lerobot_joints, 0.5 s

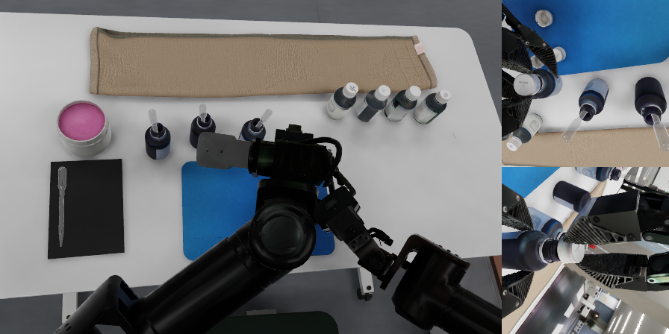R joints -9 -28 51 -81 2 -10 -22, 481 -40 88, 88 45 -17, 47 -75 47, 48. L joints -23 15 -52 -111 113 -46 76, 450 -20 150, 41 -29 -86, 88 -11 46, 26. Camera 147 209 855, 36 -20 -91, -8 -98 18
{"right_j1.pos": -9.4, "right_j2.pos": -28.1, "right_j3.pos": 51.4, "right_j4.pos": -81.2, "right_j5.pos": 1.6, "right_j6.pos": -10.1, "right_j7.pos": -21.5, "right_grip.pos": 51, "left_j1.pos": -23.1, "left_j2.pos": 15.4, "left_j3.pos": -52.2, "left_j4.pos": -110.6, "left_j5.pos": 113.2, "left_j6.pos": -45.8, "left_j7.pos": 75.6, "left_grip.pos": 28}

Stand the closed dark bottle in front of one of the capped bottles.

{"right_j1.pos": -9.5, "right_j2.pos": -28.1, "right_j3.pos": 51.5, "right_j4.pos": -81.2, "right_j5.pos": 1.5, "right_j6.pos": -10.1, "right_j7.pos": -21.5, "right_grip.pos": 32, "left_j1.pos": -33.0, "left_j2.pos": 24.9, "left_j3.pos": -61.2, "left_j4.pos": -108.1, "left_j5.pos": 120.6, "left_j6.pos": -25.6, "left_j7.pos": 70.1, "left_grip.pos": 17}
